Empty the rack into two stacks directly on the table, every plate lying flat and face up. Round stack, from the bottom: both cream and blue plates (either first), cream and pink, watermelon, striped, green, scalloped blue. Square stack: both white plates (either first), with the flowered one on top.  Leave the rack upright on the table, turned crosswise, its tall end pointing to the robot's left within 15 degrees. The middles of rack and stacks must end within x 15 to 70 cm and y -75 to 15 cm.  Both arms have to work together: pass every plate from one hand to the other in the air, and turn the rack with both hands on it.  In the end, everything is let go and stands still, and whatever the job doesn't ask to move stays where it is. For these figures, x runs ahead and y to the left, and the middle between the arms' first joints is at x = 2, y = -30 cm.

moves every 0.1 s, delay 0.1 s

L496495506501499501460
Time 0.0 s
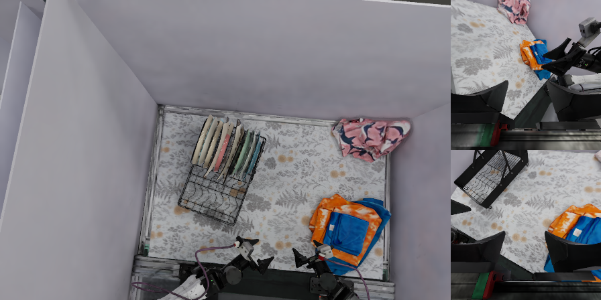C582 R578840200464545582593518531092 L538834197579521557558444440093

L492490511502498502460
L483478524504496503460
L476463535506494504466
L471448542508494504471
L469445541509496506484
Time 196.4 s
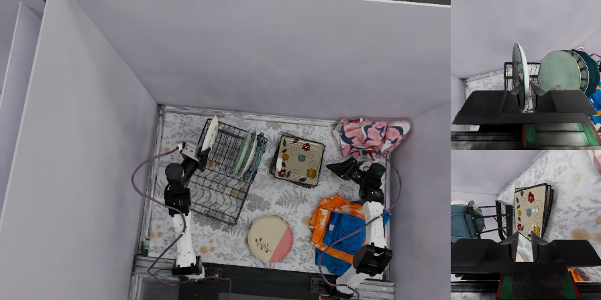C582 R613855283442551563557581487027 L480792297551526582585474455013

R506525495492504497500 L502410489522499498490
R504518498495503498500 L502417489522499497490
R503510500497502499500 L502430490520500497490
R501503501 L502450493515500498490
R500498502 L501464496512500499490
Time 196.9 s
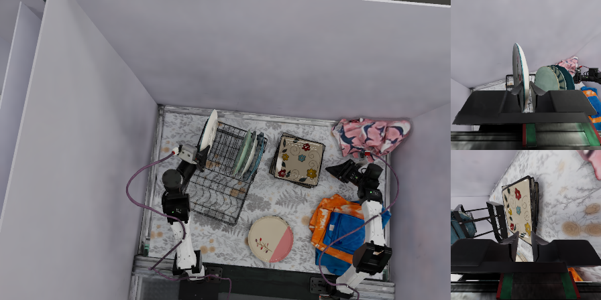C582 R615862281446558561559578478027 L481772295550513586586478453013

R499496502 L501470496511501499490
R499496502 L501470494511501500490
R499496502 L501468493512501500490
R499496502 L501467493512501501490
R500496502 L501468493512501501490
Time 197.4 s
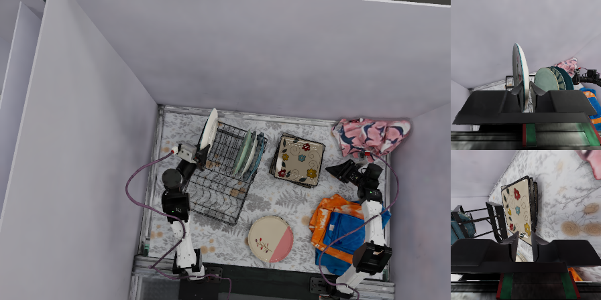C582 R615862281446558561559578478027 L481773296550513586585476454013

R499496502 L501468493512501501490
R500497501 L501470493511501501490
R499497501 L501473493510501501490
R500497501 L501477492508501500490
R499497501 L500483493505500500490
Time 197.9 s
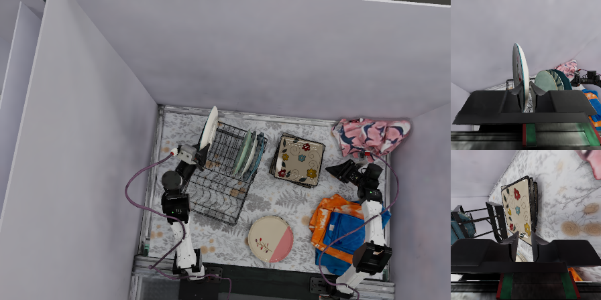C582 R615862281446558561559578478027 L481768296551507586585480451013

R499497501 L500490494
R499497501 L500495495
R499497501 L499499498
R500497501 L498502500
R499498500 L498504501
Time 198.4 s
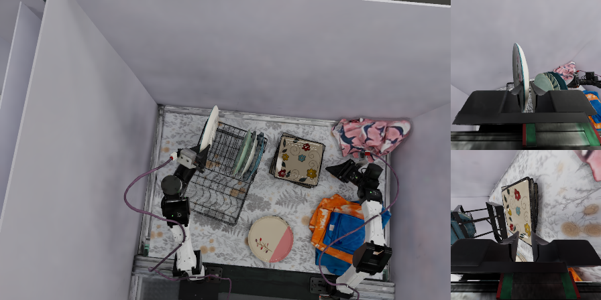C582 R615861281446558561559578478027 L482764294551503586585482450013

R499498500 L499505501
R499498500 L499505501
L499505501
L499505502
L499505501
L499505501
L499504501
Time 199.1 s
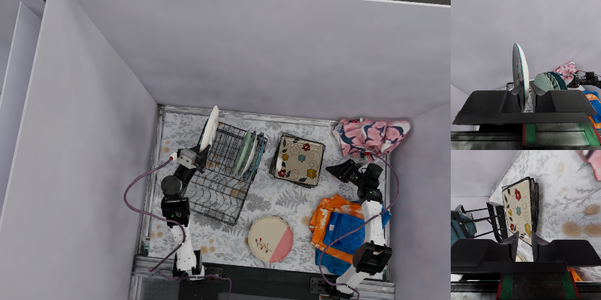C582 R615861281446557561558578479027 L482764294551504586585482450013

L499504501
L500503501
L499502501
L500502501
L499502501
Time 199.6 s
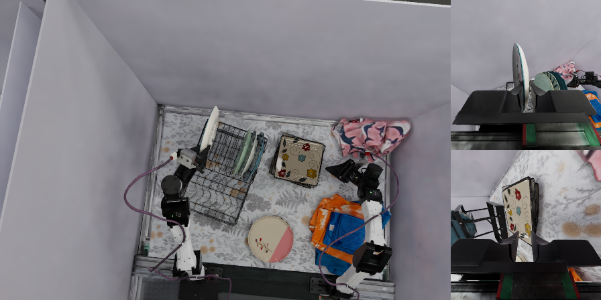C582 R615861281446557561558578479027 L482764294551504586585481450013

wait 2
R496493495500499500529 L503501493501500502490
R493488490499498500529 L505501486502499504490
R485473478498496500522 L510499467504498509490
R477459465497495501500 L516491451508497514490
R469444454498493500500 L522485436513498518490
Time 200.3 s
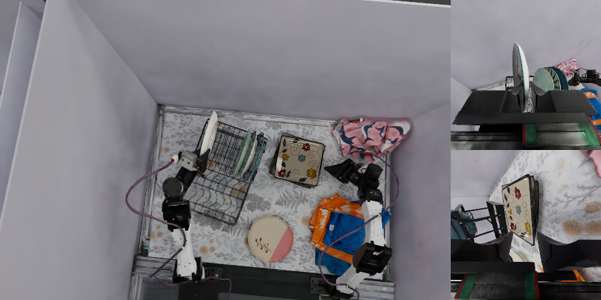C582 R613859279445558560558578477055 L482770287548512587587482455013

R463438447498491500500 L524482430516498520490
R463441444497491500500 L521488431517498521490
R464450441495491500500 L517496438516496521490
R465459439492491501500 L515507447514495521490
R466462438491492501500 L514514453512494521490
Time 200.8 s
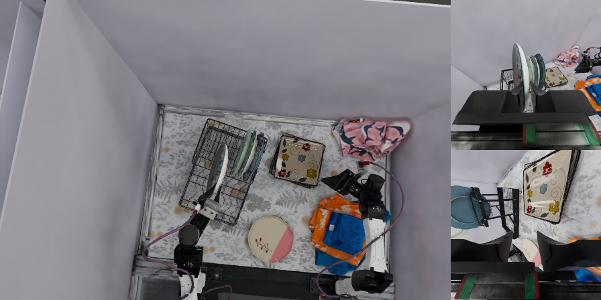C582 R601833263439557556559579484055 L494764253547507588588508452013

R466462437492492500500 L514520456511495522490
R467460437493492500500 L514521456511495522490
R467457436494492500500 L514526456511495522490
R468456437494493500500 L515529457511495522490
R470456440494493501500 L518535462510496523490
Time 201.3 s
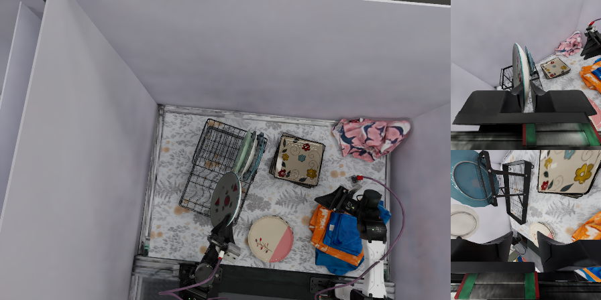C582 R588816242434559547560579487055 L503771226550504587581532452013

R472456442495494501500 L521537467509496524490
R479466452494496501500 L527541475509495524490
R484476461494497500500 L532543479510495524490
R491489475494499500500 L537545485510494524490
R496498485495500499500 L540544488511494523490
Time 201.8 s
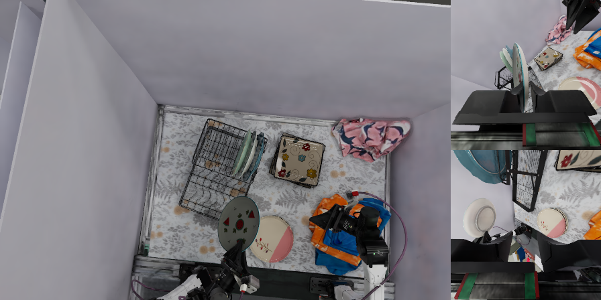C582 R579802228430558541560579490055 L516786206559508580565555447013

R499501491496501499500 L545544494511494522490
R500501493497501499500 L551547497511496522490
R500500494 L556552503510498523490
R500500494 L559554506510500523490
R500500495 L557553510510501522490
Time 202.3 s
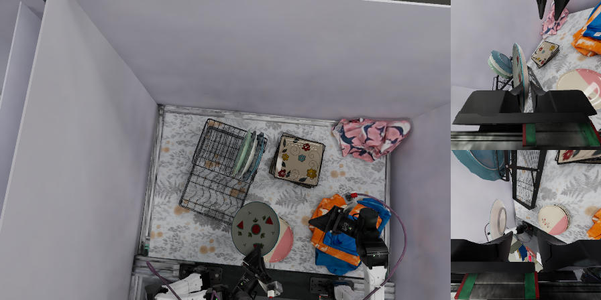C582 R579803226430559540560579487055 L534802203558513580551571452013

R500499496 L556552512510503521490
R501499498 L546543511509503518490
L537535509507503515490
R501500501 L522523508506502511490
R501501502 L512516507505500509490
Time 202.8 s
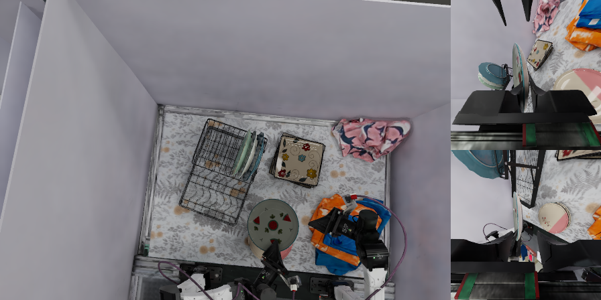C582 R579802225430560539560579487055 L550814205560515579539580455013

L506515506504500509490
L505517505503499510490
L505520505503499511490
L504520504502499511490
L504519504502499510490
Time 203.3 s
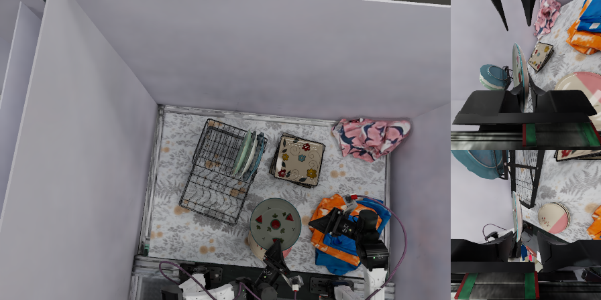C582 R579803225431560540561578486055 L551814206560514579538581456013

L501515503501499508490
L499508502501499505490
L498501501
hold
hold
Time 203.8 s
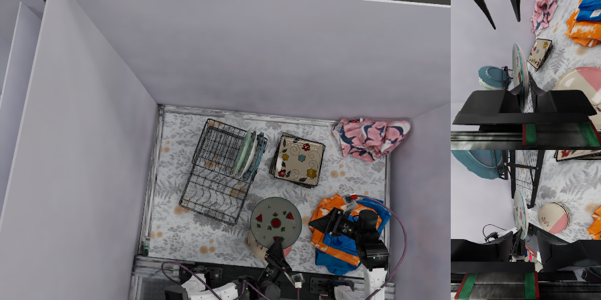C582 R579803225431560540561578486055 L552818206559517579533584457013

hold
hold
hold
hold
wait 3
L500498500
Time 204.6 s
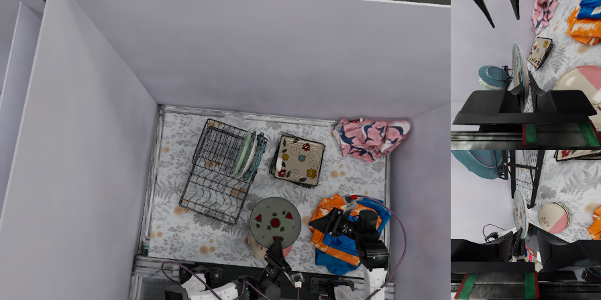C582 R579803225431560540561578487055 L551818206558518580532585458013

L500498499
L501498499
R498505499 L501498499
R497510497 L501498500
R494519493 L501498500
R491527488 L501498500
R491522489 L501498499
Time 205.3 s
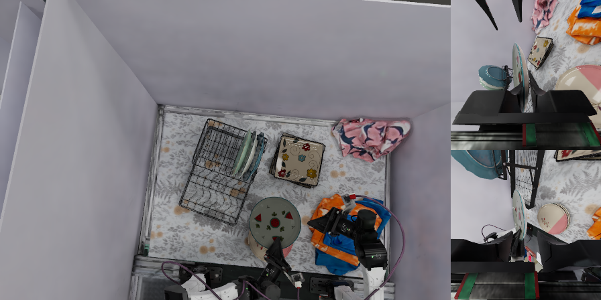C582 R578807224430560539560578486055 L551818206558518580532585458013

R492514494 L501498500
R494507499 L501498500
R494507500 L500498500
R487511499 L501498500
R481514499 L501498500
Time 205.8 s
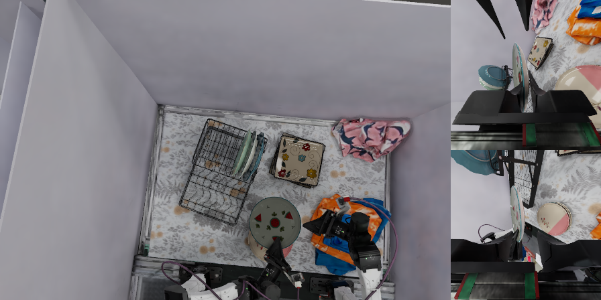C582 R574809223430559540560579488055 L551818206558518580532585458013

R474517499 L500498500
R471518501 L501498500
R476516503 L501498500
R481513504501503500500 L501498500
R491509504501504500500 L501498499
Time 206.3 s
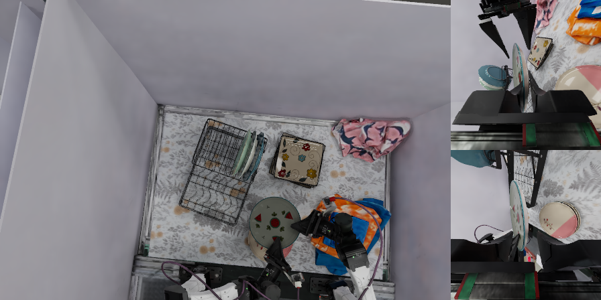C582 R563814222429560537561579489055 L551818206558518580532585458013

R497507503500503499500 L501498499
R500506501500503499460
R501505500500502499460
R501505499499501499460
R500505498499501499482
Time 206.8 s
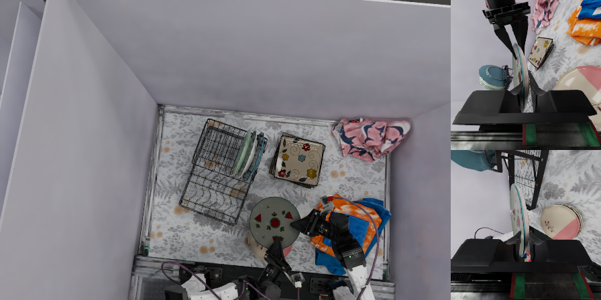C582 R562815224430560540561579488012 L551817207557517580533585458013

R500505497499501500487
R500504497499500500490 L501502499
R500504497499500499490
R500503497499499499490
R500503497
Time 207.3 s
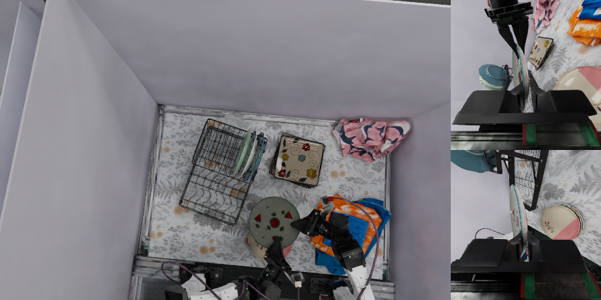C582 R563815224431559541560579487010 L551818207557517580534584458013

R500503497
R500503497
R500503497
R500503498
R500503498
R500503498
R500503498
R500503498
R500503498
R500503498
R500503498
R500502498
R500502498
R500502498
R500502498
R500502498
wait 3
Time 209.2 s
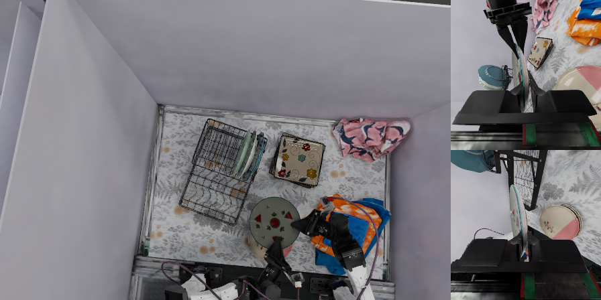C582 R563816224431560540561578487010 L551818206558518580533584457013

hold
L499499501500500500539
L499499501500500500539
L499499501500500499534
R498488506503501504490 L499503500498499498500
R497486507504501504490 L498503501497498497500
R497487507504501504490 L498502501497498497500
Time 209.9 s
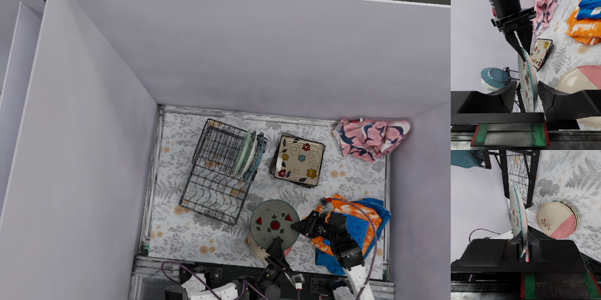C582 R563820221433564537564576485010 L552817206559517579530586459052

R497487507504501504490 L498502501498498497500
R498487507504501504490 L498502501498498498500
R498487507504500504490 L498503501
R498488506504500503490 L499503494
R498488506504500503490 L502502486
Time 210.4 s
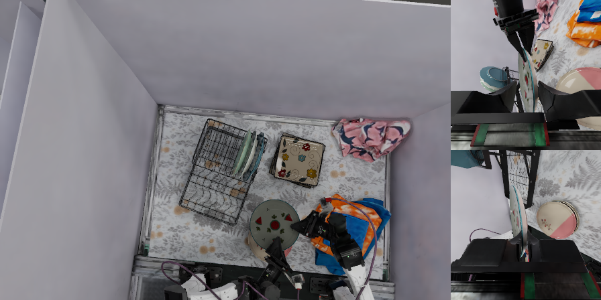C582 R563819221433564537563576485010 L552817206559516579534584458052

R498489506504500503490 L505499471499499501500
R498490505503500503490 L509497458498500501500
R498495503503498503490 L505489460495499499466
R498500500502495503490 L497488469492497498466
R499513495501488503490 L486487490489495497475
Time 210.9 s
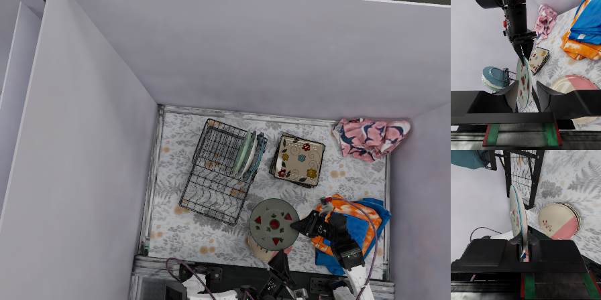C582 R562817222431561539562578488010 L555807193562510578545577455019

R500524492501482503490 L478485502486495495500
R502537488500477504490 L471484517485495493500
R502546484499474504490 L468483526483495491500
R501551479499472505490 L468490538482496492500
R500549475499470506490 L472499542482498493500
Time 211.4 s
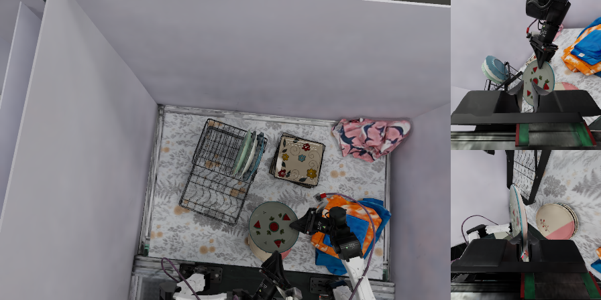C582 R562826222422557524560580503010 L542791202554508584569554451018

R500548472500470507490 L475507545481500494500
R500547469499469508490 L478512546480502494500
R500548466497471509490 L480514548479504493500
R500549462495472509490 L481515548478505492500
R501548462493477508490 L483517547478506491500
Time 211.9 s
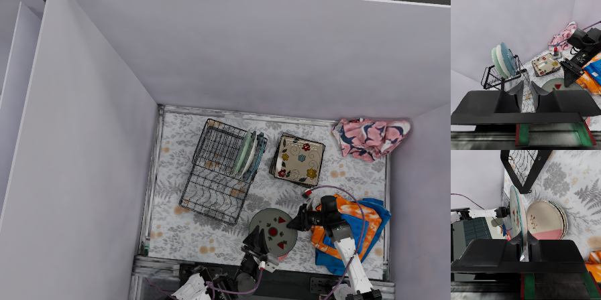C582 R561843220415552502550581529010 L525783227544509589585528456018

R502545462491482507490 L486520548477507490500
R501535464489488506490 L489526549476509489500
R501526467488492506490 L488529551474509488500
R501513471488495505490 L489529549475509487500
R500506474488496505490 L490527547476509486500
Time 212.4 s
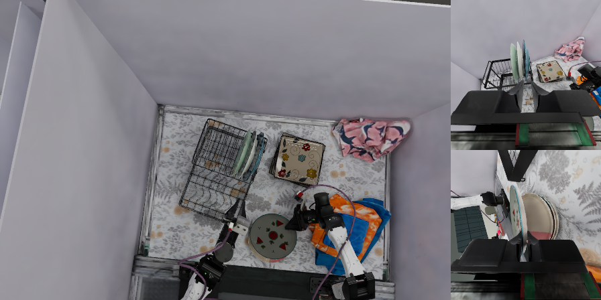C582 R562856217414551492545581538010 L509780251539513591592503460018

R500502473487497505490 L500529540479510489500
R501502472485497504490 L508530534481510491500
R501502472484498504490 L517531522484510495500
R501503471484498504490 L521530514486509498500
R501502472484498503490 L518526505489508500500
